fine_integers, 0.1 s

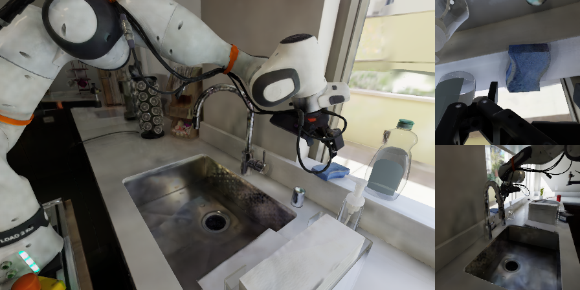R 757 -367 205, 44 -14 -89, 31 95 0, 85. Camera 153 -600 475, 57 71 -41, 78 -63 0
75733,-36676,20524,4105,26353,-1058,8477

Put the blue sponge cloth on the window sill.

76084,-36882,20706,4121,26292,-1041,8454
